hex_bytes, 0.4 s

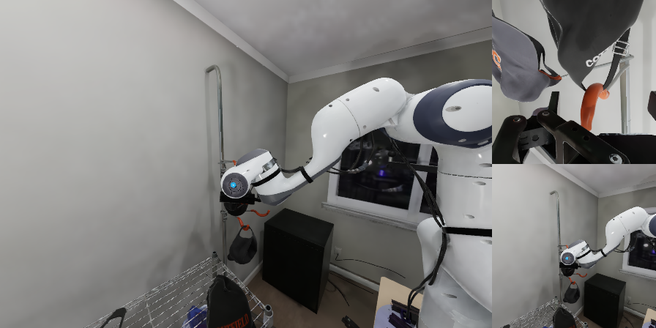R -39 170 735, -3 14 99, -100 -9 -2, 87. Camera 633, 0 16 99, 100 0 0

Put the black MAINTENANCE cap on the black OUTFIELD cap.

81B81A9C980F7F5806031
